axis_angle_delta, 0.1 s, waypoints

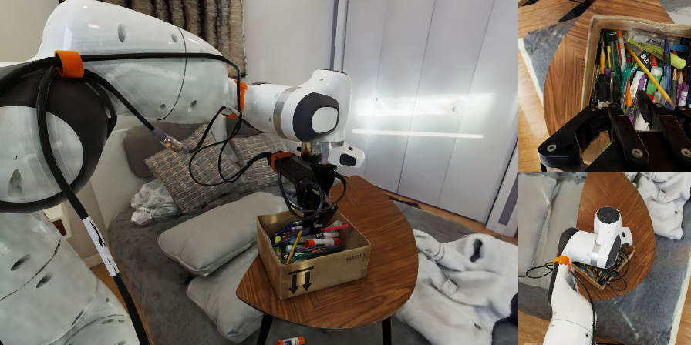R 442 -116 151, -14 2 -99, 52 85 -6, 22. Camera -58 -335 566, 72 53 -45, 58 -82 -3

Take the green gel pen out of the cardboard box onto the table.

position: 2.6 -1.8 0.0; rotation: -0.39 0.05 -0.92 6.0; gripper: 2.1
